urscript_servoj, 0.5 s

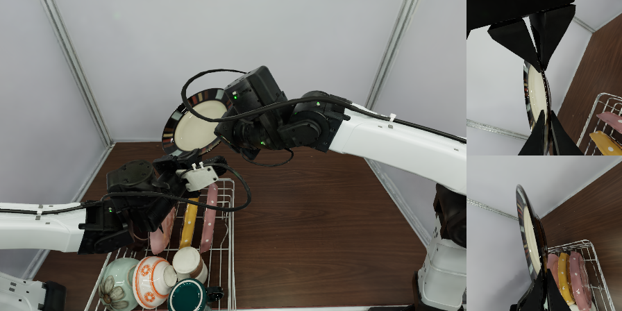R joints 65 105 112 -42 28 74, 283 27 351, 73 47 -50, -6 -69 -72, 4. L joints -68 74 43 33 -45 66, 256 93 313, 92 -39 2, -15 -40 -90, 7. Camera -170 11 657, 77 0 -63, -1 -100 -1
servoj([1.1429, 1.8255, 1.9608, -0.7318, 0.4818, 1.2997]) # right
rq_move(245) # right
servoj([-1.1809, 1.2878, 0.7424, 0.5718, -0.7804, 1.1480]) # left
rq_move(236) # left

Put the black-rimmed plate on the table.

servoj([1.1426, 1.8317, 1.9426, -0.7241, 0.5141, 1.3146]) # right
rq_move(255) # right
servoj([-1.2341, 1.2361, 0.7064, 0.5374, -0.8395, 1.1230]) # left
rq_move(179) # left
